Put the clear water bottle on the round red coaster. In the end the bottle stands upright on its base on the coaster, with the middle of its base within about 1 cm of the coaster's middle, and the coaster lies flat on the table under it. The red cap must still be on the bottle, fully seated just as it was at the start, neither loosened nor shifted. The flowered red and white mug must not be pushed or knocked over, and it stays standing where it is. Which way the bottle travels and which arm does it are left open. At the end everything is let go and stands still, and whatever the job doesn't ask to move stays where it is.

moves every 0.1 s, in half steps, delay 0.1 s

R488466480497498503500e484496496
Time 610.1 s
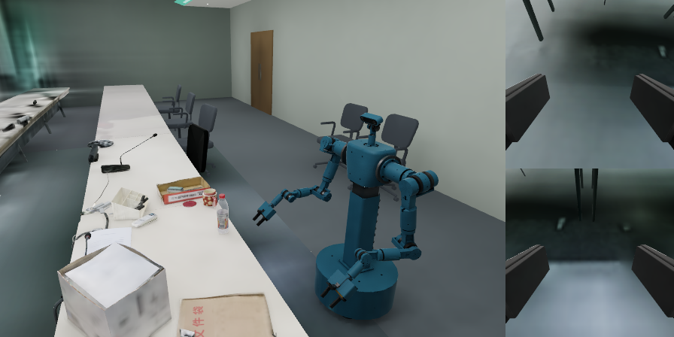C520 R508801790430568475466499594073e628760840 L598810599430566472461498592073e723763644 E500524

R456370436490494515500e444484489 L499504502
R438258379483490528500e395464476 L499504502
R452178346478484534500e360440469
R480294408487488523500e410458482
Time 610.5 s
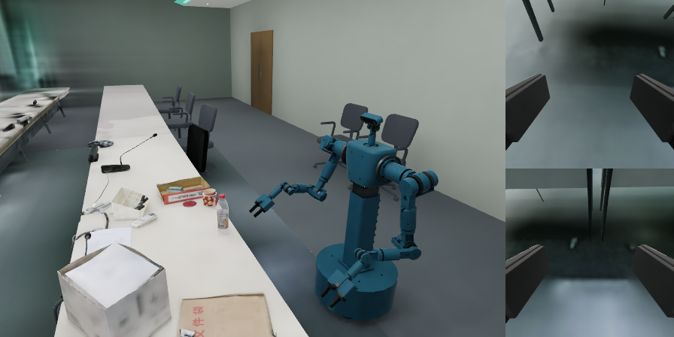C520 R500758767424553463459505591073e613754836 L598810599430566472461498592072e723763644 E500524

R510290414489486524500e409446480
R551224387486478529500e376416471
R537308428493484523500e417440483
R549352452496488520500e432442487
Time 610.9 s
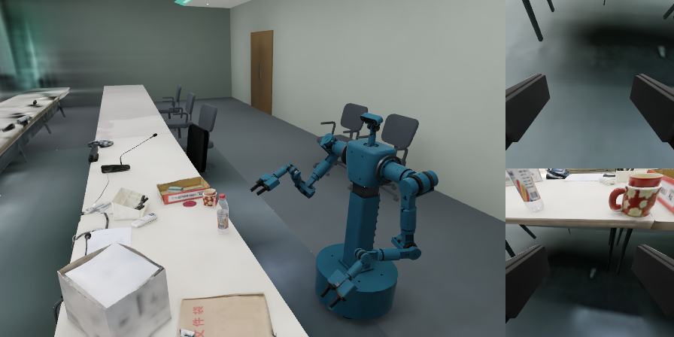C520 R506719749422540451449505586073e593742831 L598810599430566472461498592072e723763644 E500524

R572344449496484520500e426430486
R557380464498488516500e443442491
R521452491499496508500e477476498
R501488503
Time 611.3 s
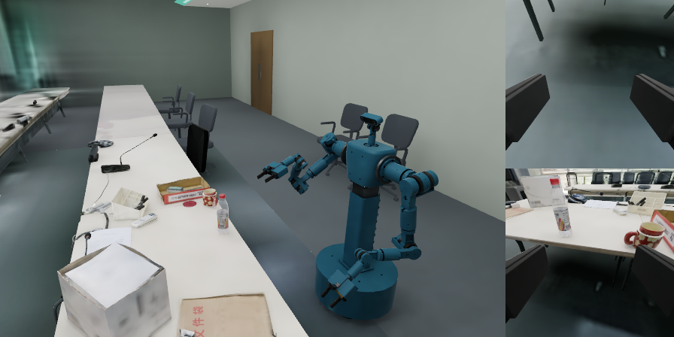C520 R517695740423531444441501581073e582732828 L598810599430566472461498592072e723763644 E500524

R496498505
R496496505
R498496506
R498496506
R499498504
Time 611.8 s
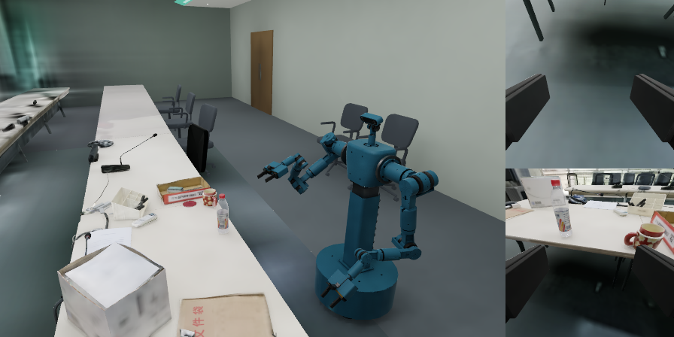C520 R517695741423530444441501581073e581731828 L598810599430566472461498592072e723763644 E500524

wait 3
B504499506
B509497511
B514496515
B517495517
B518495518
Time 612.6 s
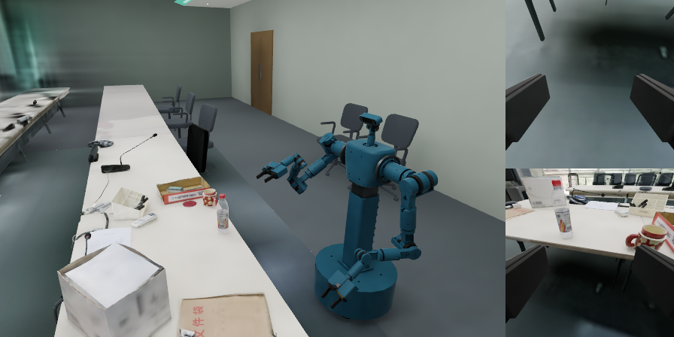C520 R516695738424530443440501580073e578731827 L598810597431566471459498591072e723763644 E500524

B518495519
B518495519
B518494519
B518494519
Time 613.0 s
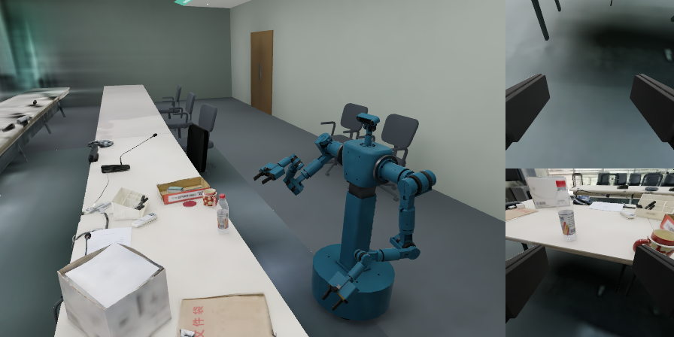C520 R511695732426530440438501578073e571731823 L599810594432566468456498590072e722763645 E500524

B518494519
B518494519
B518495519
B518495519
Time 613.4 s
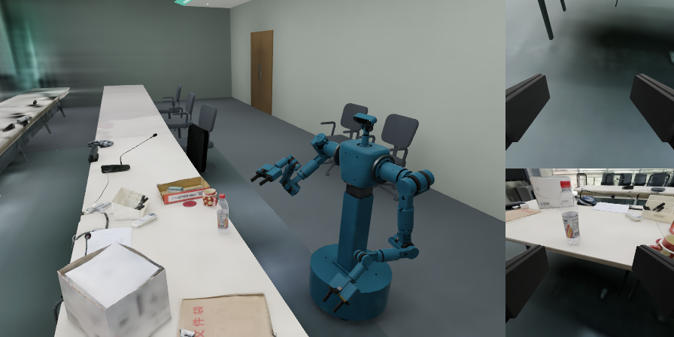C520 R507695724428530437435501576073e563731817 L600810590433566466453498588072e720763646 E500524

B518495519
B518494519
B518494519
B518494519
